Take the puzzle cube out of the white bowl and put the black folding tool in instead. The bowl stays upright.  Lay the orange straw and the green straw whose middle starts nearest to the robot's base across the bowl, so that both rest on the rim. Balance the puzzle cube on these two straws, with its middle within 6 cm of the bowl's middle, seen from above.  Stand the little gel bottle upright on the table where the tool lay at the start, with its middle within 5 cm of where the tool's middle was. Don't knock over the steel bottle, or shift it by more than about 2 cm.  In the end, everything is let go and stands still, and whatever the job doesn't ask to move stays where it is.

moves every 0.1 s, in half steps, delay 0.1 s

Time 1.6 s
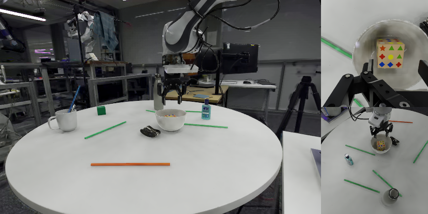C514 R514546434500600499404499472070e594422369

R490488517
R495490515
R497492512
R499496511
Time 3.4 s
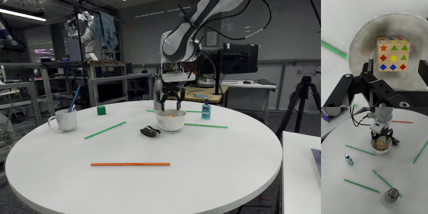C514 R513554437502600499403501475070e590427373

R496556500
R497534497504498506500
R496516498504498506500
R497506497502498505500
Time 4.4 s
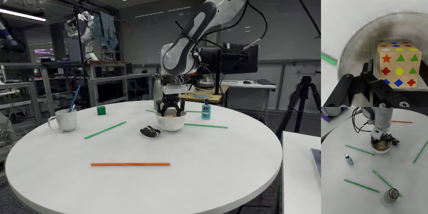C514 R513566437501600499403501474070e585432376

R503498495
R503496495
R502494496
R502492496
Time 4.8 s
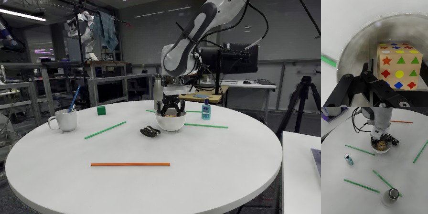C514 R513567437501600500404501473070e585432376

R501494498
R501496498
hold
hold
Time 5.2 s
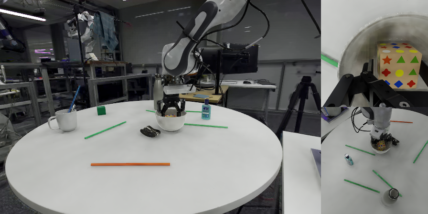C514 R513566437500600500404500473070e586431376

hold
hold
R500500500501500498460
R500500500501500498460
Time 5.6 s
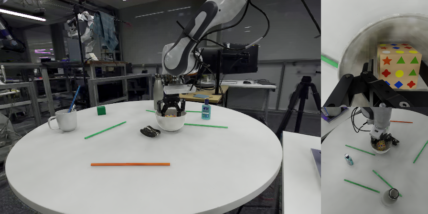C514 R513566436500600499404500474070e586431376

R500500500501500498460
R500500500501500498460
R500500500501500498460
R500500500501500498460
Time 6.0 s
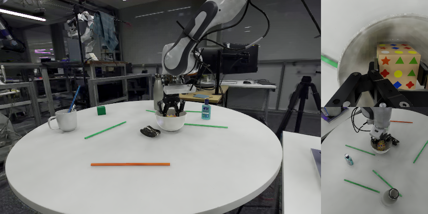C514 R513566436500600499404500473055e586431376

R500500500501500498460
hold
hold
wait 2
R504468500
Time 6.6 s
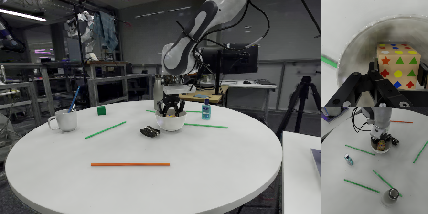C514 R513566436500600499404500473055e586431376

R508436497
R510388493
R511350490
R526346457
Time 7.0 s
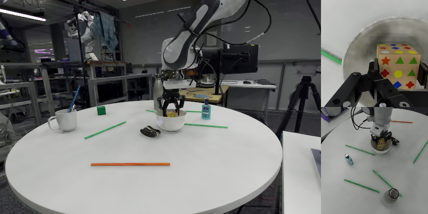C514 R513561436501600499404500473055e588429374

R541358424
R562412383
R579460356
R583526353
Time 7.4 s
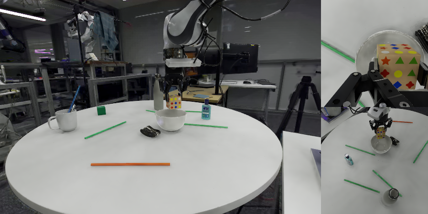C514 R515540429500600499404500473055e598419364

R578572364
R555610404505502504490
R536632437505502504490
R516620470505502504490
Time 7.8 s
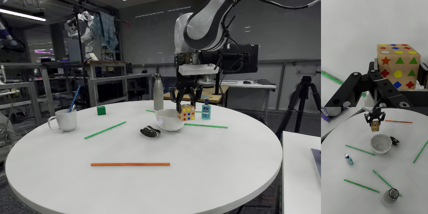C514 R527549406502600498404502473055e605414356

R502606490
R490580502
R486560507
R489540504
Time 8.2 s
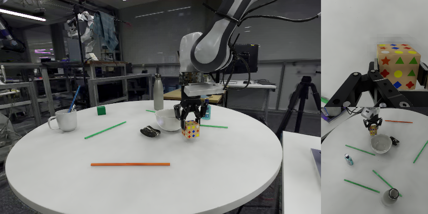C514 R530564402502600499404502473055e599417359

R492526503
R492514503
R492508503
R491506505
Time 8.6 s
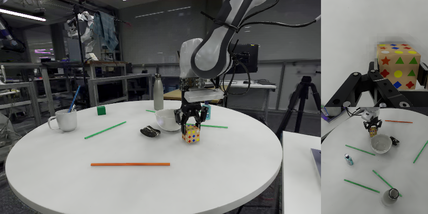C514 R530568402502600498404502473055e597418361

R489504504
R489504504
R492504503
R495504502
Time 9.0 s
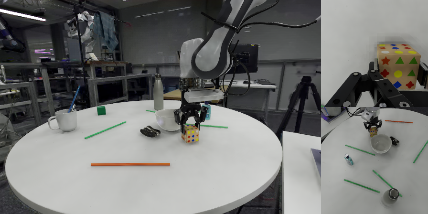C514 R530568402501600499404501473055e596418361

R497504501
hold
hold
hold
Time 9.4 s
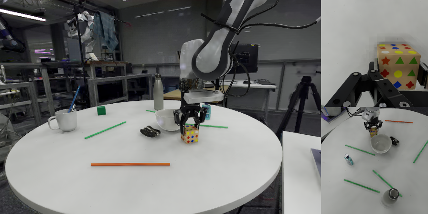C514 R529568402500600500404501474055e596419361

hold
hold
R500498500500500500522
R500498500500500500522
R500498500500500500522
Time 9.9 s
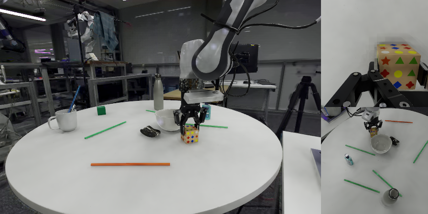C514 R529568402500600500404501474055e596419361

R500498500500500500515
R501498503500500500506
R501498503
hold
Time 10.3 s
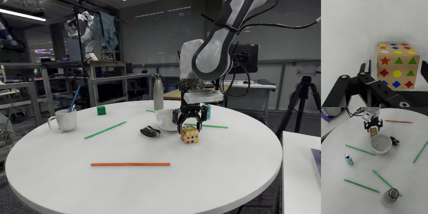C514 R529568403500600500404501474077e596418361

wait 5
R501468498500510500500
R503438495500520500500
R486408498498546499500
R472390498498566499500
R440410506498582499500
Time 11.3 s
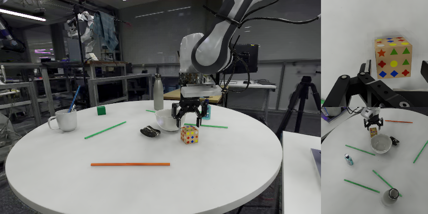C514 R528561404500600501401500487077e599417359

R413438508496590498500
R396484511495592497460
R384522517495594497460
R393550517495578496460
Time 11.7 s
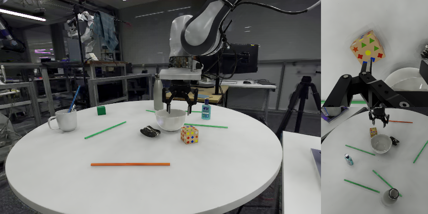C514 R518549405498600502403497526074e602415356

R402566517494562495460
R433556511494538493460
R458540505494520495460
R478522501495510496470
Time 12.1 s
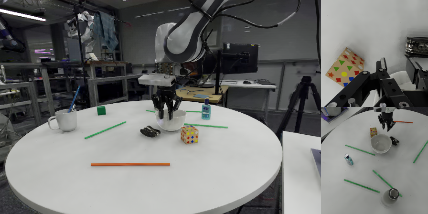C514 R505555408498600502419498558031e591421361

R488510497495506496479
R493506492495504496489
R493508490495502496500
R492508490
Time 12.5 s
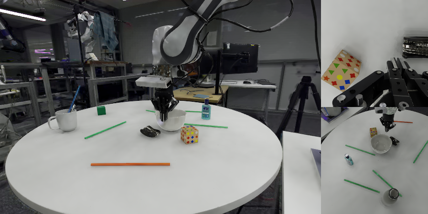C514 R503556409499600501420499560005e588423362

R493510492
R497508497
R500504500
hold
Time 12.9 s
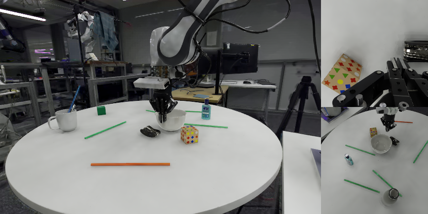C514 R502557408500600500421500561005e587424361

hold
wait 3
R497526503
R492554507500494500495
R493578510500494500514
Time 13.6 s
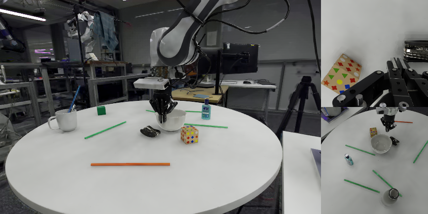C514 R503558408501600499420501561005e586425362

R490594513501492503500
R488586512503494503500
R488570512502496505493
R476542520502498505486
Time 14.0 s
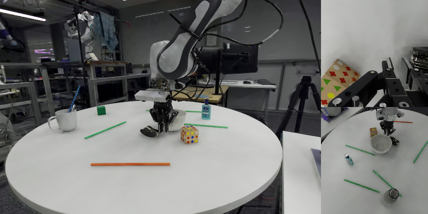C514 R503570408502600499419502558018e581429364

R465520528502500505489
R450506537
R442502544
R443504542
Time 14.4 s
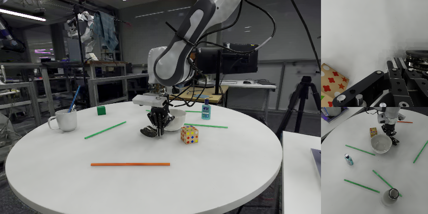C514 R500573410501600500418501558005e578433366

R443508542
R455510535
R468512527
R489480515498486499495
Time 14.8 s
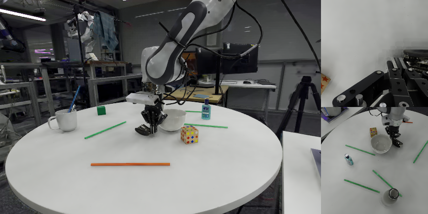C514 R492572416500600500418500558005e574436368

R505446504498470499514
R505412503499444502500
R505388503499424502500
R505380504500410500493
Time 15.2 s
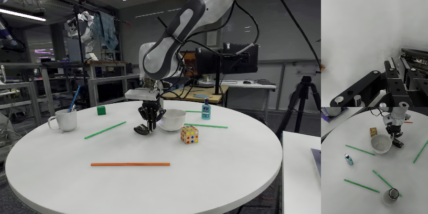C514 R490566417500600499409500542016e576435368

R505384509503402499486
R497396516503398499540
R490408522504398500540
R470434537504398500540
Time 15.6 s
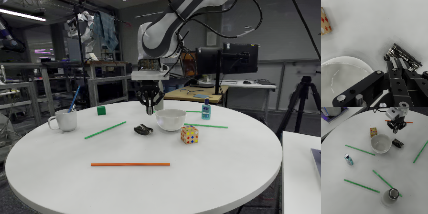C514 R489549417499600498400499495009e582430368

R453456549504400500540
R444508556505400498540
R435556560505398498535
R451592548503414497526
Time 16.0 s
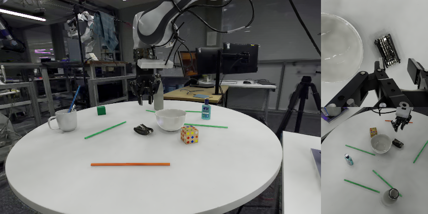C514 R484541420499600498413499451040e583430370

R469606534503428499517
R482578525502454501508
R485540522505474503500
R486510520506488505500
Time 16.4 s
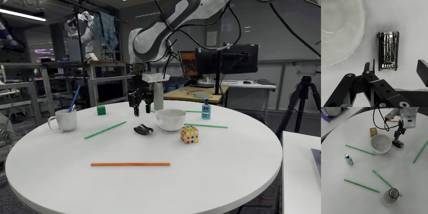C514 R480555424502600497439499421066e577439377

R486494520506494505500
R488494516506496505500
R492496516505496503500
R494500513
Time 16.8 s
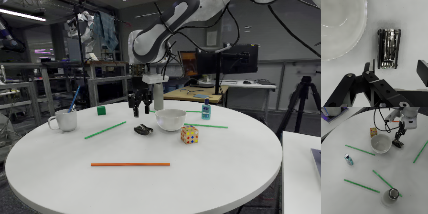C514 R479555425501600498442499419066e576441378

R496502509
R496504505
R497506501
R498504499
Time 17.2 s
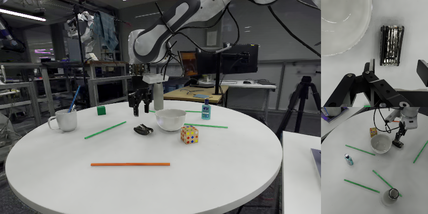C514 R479555426501600500443500418066e577441378

hold
hold
hold
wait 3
R494524504500504500500
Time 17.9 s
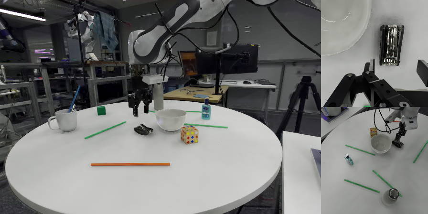C514 R478555426500600500443500418066e577441379

R488550508
R487576509500504500500
R486592511502506501500
R489584510
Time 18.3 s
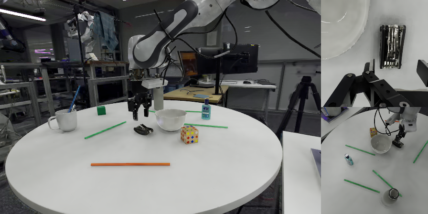C514 R478562426500600499441499419066e575444380

R490570508
R496546505
R502530501
R504514502
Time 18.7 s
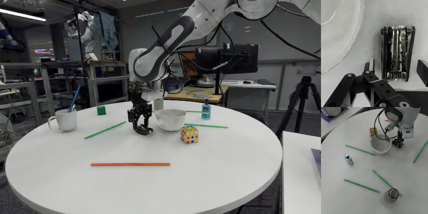C514 R477573427500600498440498420066e572450383

R503504503
R503500503
R503498503
R504498502
R504498502
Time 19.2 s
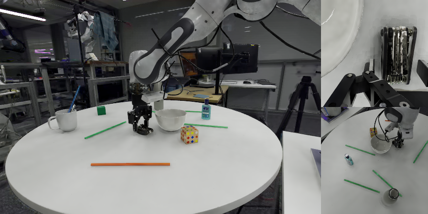C514 R477574427500600498440498420066e572451383

hold
R504498500
R504496500
R504496500
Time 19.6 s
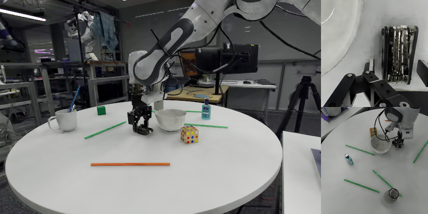C514 R477574427500600500440500420066e571451382

R504496500
R503496497
R503496497
R504498495
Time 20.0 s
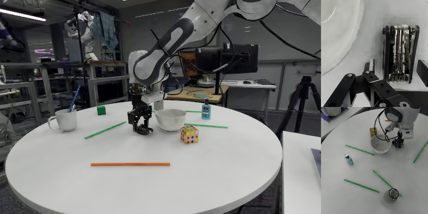C514 R477574428500600500440500420066e571451382

R504500495
R504500495
R504500495
hold
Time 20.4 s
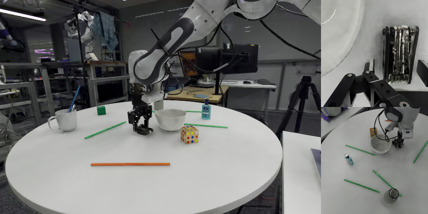C514 R477574427500600500440500420066e571451382

hold
hold
hold
hold
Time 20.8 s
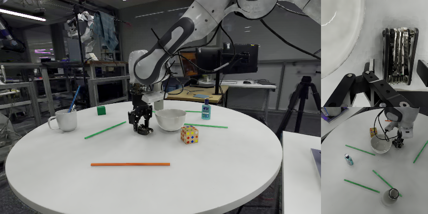C514 R478574427500600500440501420066e571450382

hold
R497500501498500499460
R497500501498500499460
R497500501498500499460
R497500501498500499460
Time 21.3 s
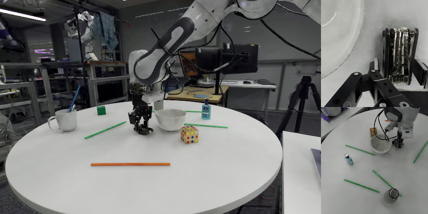C514 R478574427500600500440501420049e571450382

R497500501500500500460
R497500501500500500460
R497500501498500499460
R497500501498500499460
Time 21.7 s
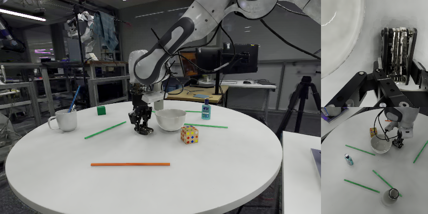C514 R478574427500600500440501420043e571450382

hold
hold
hold
R497500503
R500470500
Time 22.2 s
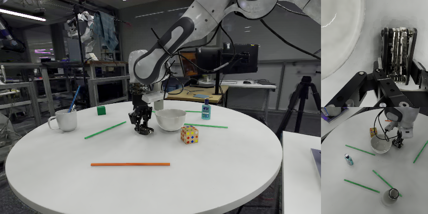C514 R478574427501600500440500420043e571450381

R503440497
R503394497
R507354494
R527342499
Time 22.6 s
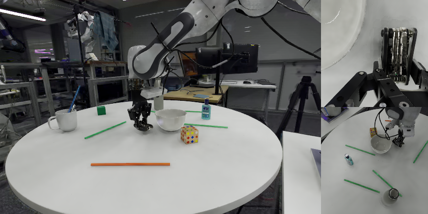C514 R477567427501600500439500421043e573447381

R548348505
R589378521
R628408533
R659456538
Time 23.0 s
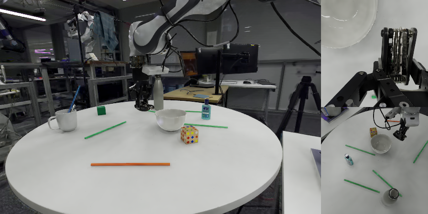C514 R479547430500600500439500421043e578438378

R677490537
R652542528
R618582521
R574616506505498504490
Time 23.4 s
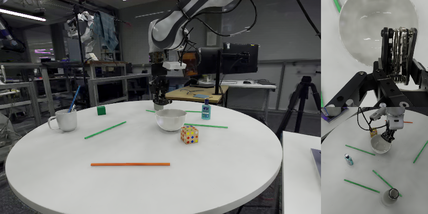C514 R500543438502600498439500421043e589429377

R540634494505496504490
R518620490505496504490
R506602496505496504490
R504570502505496503490
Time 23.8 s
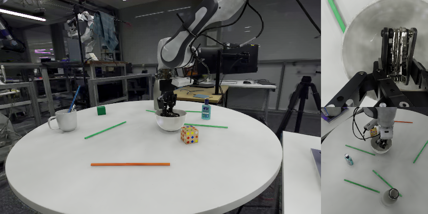C514 R509560439501600497438499421043e589432381

R504546506506496501490
R507526503508494502490
R508516502508494502490
R508508502508494502490
